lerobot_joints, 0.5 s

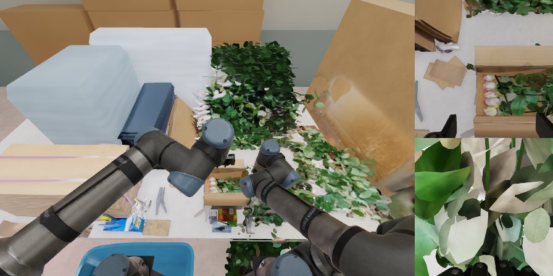R joints -67 -84 -131 -55 90 -247, 396 -280 101, 0 0 -100, -100 -1 0, 5. L joints -127 -79 -100 -76 102 -37, 332 -45 374, 34 1 -94, 1 -100 0, 87. Camera -54 -23 947, 68 1 -73, 1 -100 0
{"right_j1.pos": -66.6, "right_j2.pos": -83.8, "right_j3.pos": -131.5, "right_j4.pos": -54.8, "right_j5.pos": 90.0, "right_j6.pos": -247.4, "right_grip.pos": 6, "left_j1.pos": -127.3, "left_j2.pos": -78.5, "left_j3.pos": -99.7, "left_j4.pos": -76.0, "left_j5.pos": 102.2, "left_j6.pos": -36.8, "left_grip.pos": 99}

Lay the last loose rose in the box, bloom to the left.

{"right_j1.pos": -66.6, "right_j2.pos": -83.7, "right_j3.pos": -131.5, "right_j4.pos": -55.1, "right_j5.pos": 90.0, "right_j6.pos": -247.4, "right_grip.pos": 23, "left_j1.pos": -127.3, "left_j2.pos": -78.5, "left_j3.pos": -99.7, "left_j4.pos": -76.0, "left_j5.pos": 102.2, "left_j6.pos": -36.8, "left_grip.pos": 100}
